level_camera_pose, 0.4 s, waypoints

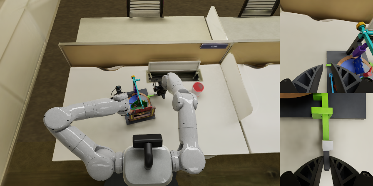R 171 1245 683, -24 97 8, -22 -14 97, 11. L -124 1018 549, -15 77 62, 97 -1 25, 25. Camera 1272, 1 87 48, 100 -1 0
R543811421476597508478486597011 L469755387485577562597499525025

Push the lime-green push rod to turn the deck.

R539811420477597509478486597006 L469755387485577562597499525026
